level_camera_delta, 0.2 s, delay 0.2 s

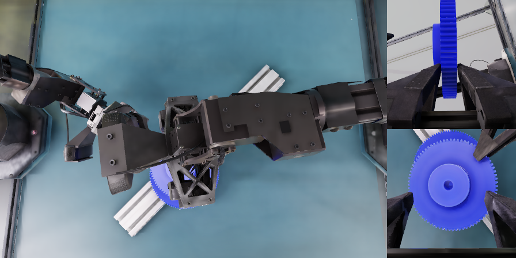R -41 539 75, -28 96 -5, -16 0 99, 69. L -87 621 111, 82 0 -58, 19 94 28, 14. Camera 787, -3 97 23, 100 3 0

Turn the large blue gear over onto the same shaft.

R508503500499500506502 L495510499571501451486
